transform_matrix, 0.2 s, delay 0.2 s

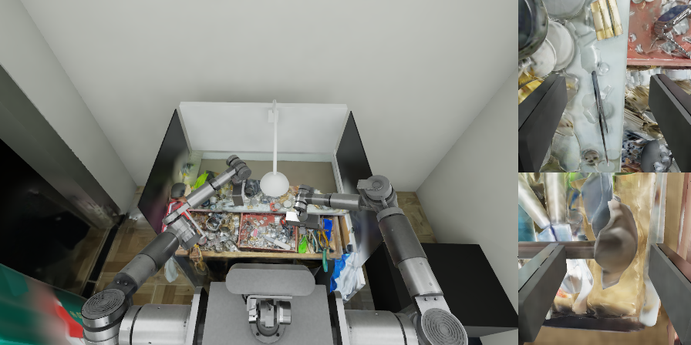R 521 -197 -35, 21 -20 -96, 20 97 -16, 41. L 603 120 74, 3 -7 -100, -100 0 -3, 41. Camera -96 13 1143, 63 2 -77, 3 -100 0
right matrix: -0.957 0.201 0.211 0.521 0.158 0.966 -0.203 -0.197 -0.244 -0.161 -0.956 -0.035; gripper: 0.041
left matrix: -0.003 -0.999 0.031 0.603 -0.998 0.001 -0.069 0.120 0.069 -0.032 -0.997 0.074; gripper: 0.041

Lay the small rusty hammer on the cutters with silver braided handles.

right matrix: -0.957 0.198 0.211 0.516 0.155 0.967 -0.201 -0.195 -0.244 -0.160 -0.957 -0.019; gripper: 0.040
left matrix: 0.001 -1.000 0.031 0.604 -0.998 -0.003 -0.066 0.123 0.066 -0.031 -0.997 0.073; gripper: 0.040
